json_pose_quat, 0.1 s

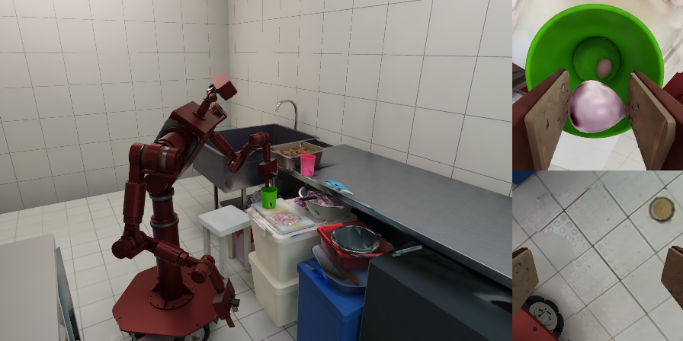R 429 -398 -139, 33 2 -94, 0 -100 -3, 74. L 514 338 156, 8 -4 -100, -43 -90 0, 30. Base. Head 32 58. Camera 653 -1479 908, -11 93 -34, 99 12 0
{"right": {"position": [0.429, -0.398, -0.139], "rotation": [0.013, -0.986, 0.004, -0.168], "gripper": 0.074}, "left": {"position": [0.514, 0.338, 0.156], "rotation": [0.009, 0.974, -0.222, 0.044], "gripper": 0.030}, "base": [0.000, 0.000, 0.000], "head": [0.557, 1.011]}

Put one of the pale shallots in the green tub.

{"right": {"rotation": [0.013, -0.986, 0.003, -0.168]}, "left": {"position": [0.515, 0.339, 0.154], "rotation": [0.009, 0.975, -0.219, 0.046], "gripper": 0.027}, "head": [0.555, 1.011]}
